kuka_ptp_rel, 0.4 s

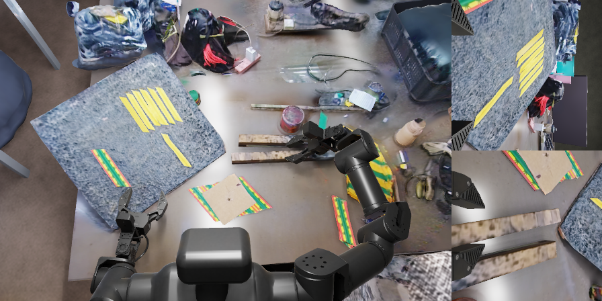R joints -42 -58 42 -77 -18 14 75, 520 -296 89, 9 59 -80, 99 -17 -1, 51. L joints 48 13 11 -143 15 16 -3, 373 242 138, 95 -12 -28, -13 -99 0, 108. Camera -18 -29 1301, 41 -1 -91, -3 -100 0

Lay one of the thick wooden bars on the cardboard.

R: PTP_REL {A1 -5.81, A2 5.24, A3 2.60, A4 12.39, A5 4.72, A6 -10.50, A7 7.81}
R: GRIP(51.8)
